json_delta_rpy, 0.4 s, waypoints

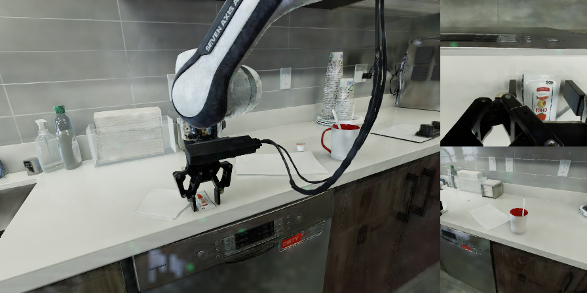R 516 247 10, -1 0 -100, -2 100 0, 57. Camera 42 398 314, 88 -36 -31, -40 -92 -5

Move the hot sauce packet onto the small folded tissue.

{"arm": {"position": {"x": 0.8, "y": -1.7, "z": -0.9}, "rotation": {"roll": 0.0, "pitch": -0.5, "yaw": 0.0}}}
